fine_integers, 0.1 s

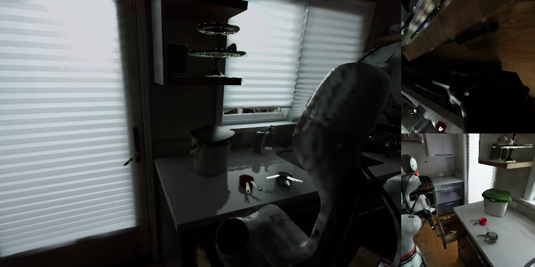R 267 222 -75, 1 -44 -90, 34 85 -41, 0. Camera 54 616 537, 76 -59 -29, -61 -80 2
26735,22183,-7466,5058,29335,-6754,0

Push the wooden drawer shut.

35785,19591,-8320,5206,28079,-6896,0
